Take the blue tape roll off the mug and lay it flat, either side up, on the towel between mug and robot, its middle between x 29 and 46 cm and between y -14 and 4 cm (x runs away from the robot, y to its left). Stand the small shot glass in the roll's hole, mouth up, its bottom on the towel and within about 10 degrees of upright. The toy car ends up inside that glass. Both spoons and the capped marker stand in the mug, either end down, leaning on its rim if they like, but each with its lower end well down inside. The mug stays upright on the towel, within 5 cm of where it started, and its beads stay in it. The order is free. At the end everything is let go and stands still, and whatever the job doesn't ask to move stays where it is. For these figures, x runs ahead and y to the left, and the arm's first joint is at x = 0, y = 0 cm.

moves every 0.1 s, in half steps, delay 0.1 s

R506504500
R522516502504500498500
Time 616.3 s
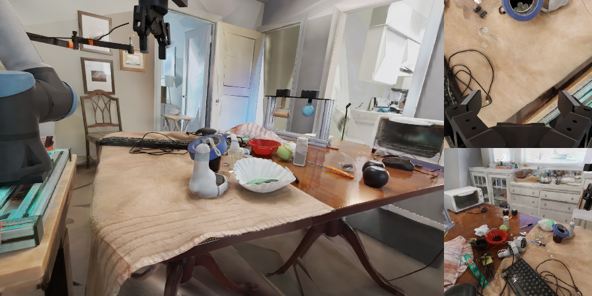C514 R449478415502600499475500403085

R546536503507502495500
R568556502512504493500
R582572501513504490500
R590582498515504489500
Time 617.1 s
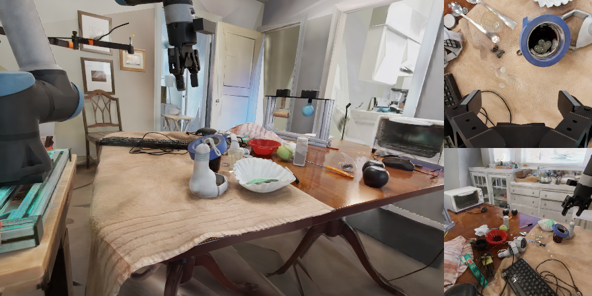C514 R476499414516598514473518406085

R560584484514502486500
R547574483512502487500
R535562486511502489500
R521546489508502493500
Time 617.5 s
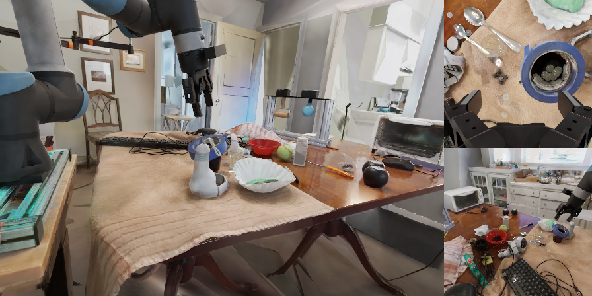C514 R488513411526594522474529408085

R510532494
R501516497
R497510499
R494506500
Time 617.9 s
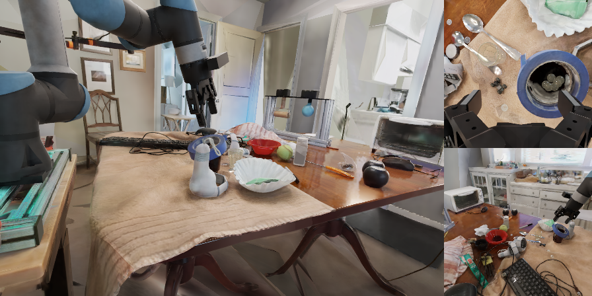C514 R491517410529593524474532409085

R496506500
R494506500
R496506500
R496502502
hold
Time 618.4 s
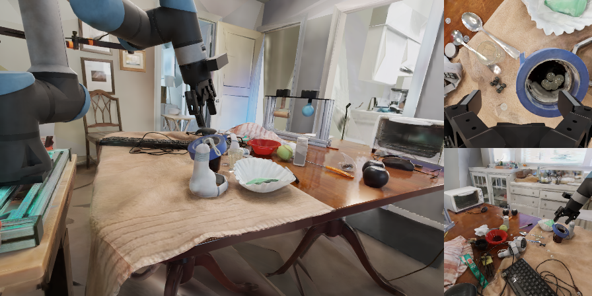C514 R490518410529593524474532409085

hold
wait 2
R502506499504504498460
R506510500506510498460
R511520500507514497460
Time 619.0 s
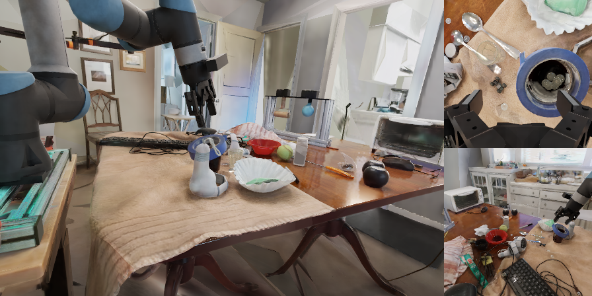C514 R490519410529592525473533410075

R514526503507516497474
R514532503508516499488
R510526503506512500500
R509526505504506500500
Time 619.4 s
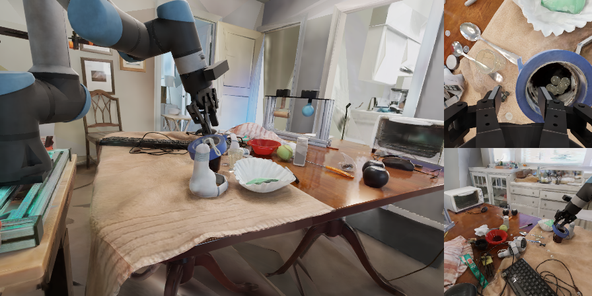C514 R493523410533591526465538414042

R509528507
R511530506500502500500
R507522506
R503512503
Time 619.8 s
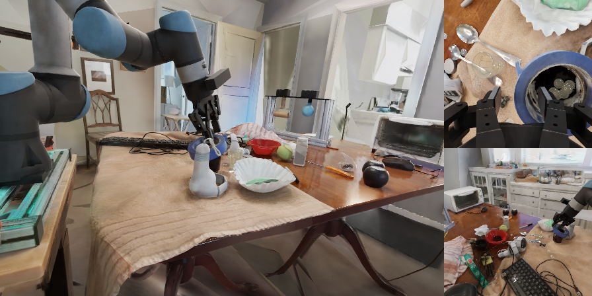C514 R494527411534590526463539415042

R501506502500500500460
R500504500500500500460
R500502500500500500460
R500502500501500502475
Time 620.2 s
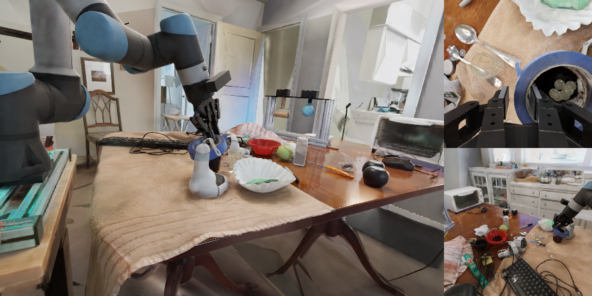C514 R495528411534590526463539415021

R500502500501500502484
R500502500500500500484
R500502500500500500484
hold
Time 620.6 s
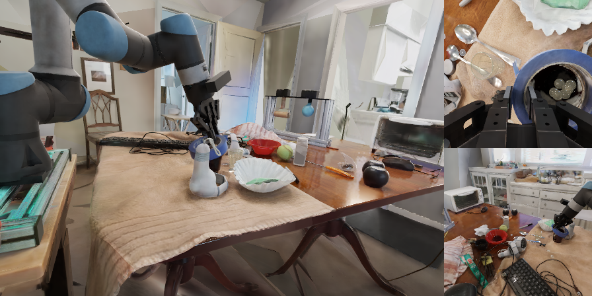C514 R495528411534590526463539415016

hold
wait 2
R497494499
R494488496
R491478495
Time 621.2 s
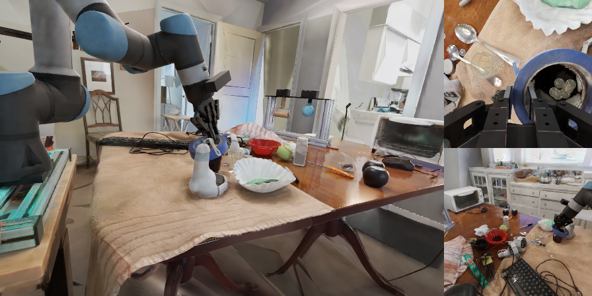C514 R494528411534590527463539416016

R493470494
R493466494
R493464494
R497472497
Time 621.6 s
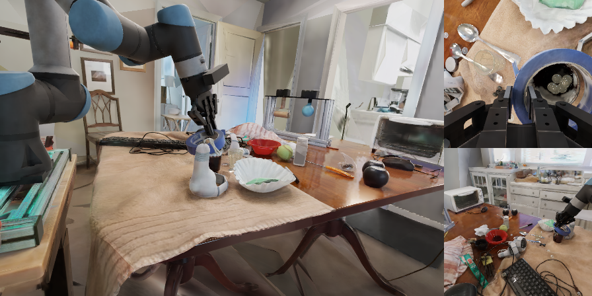C514 R492524411533591527463538416016

R497470499
R499468498
R497464497
R499476498
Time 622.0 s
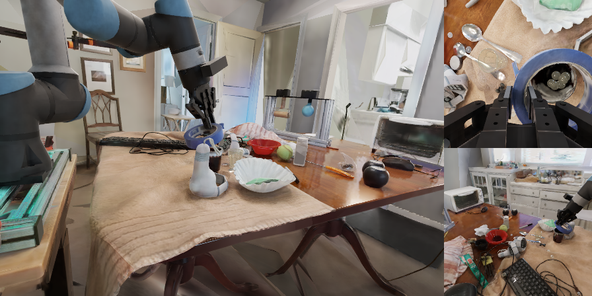C514 R491519410533591527463538416016

R502486499
R504492500
R504492500
R502496499
